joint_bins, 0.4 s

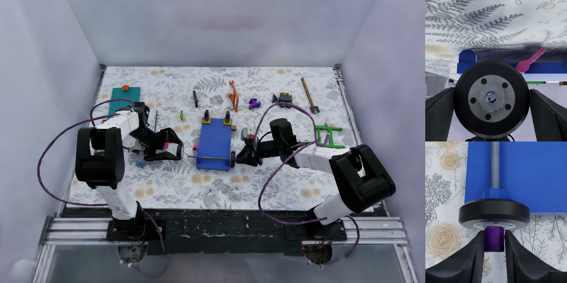R joints 25 86 33 13 -53 -33, 241 -55 67, 8 91 -40, 100 -9 -2, 17. L joints -2 100 61 -54 31 -85, 277 178 62, -5 -52 -85, 99 -11 0, 63. Camera -194 36 937, 50 1 -86, 0 -100 -1

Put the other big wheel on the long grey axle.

128 128 128 128 128 128 0 122 128 122 136 129 122 64
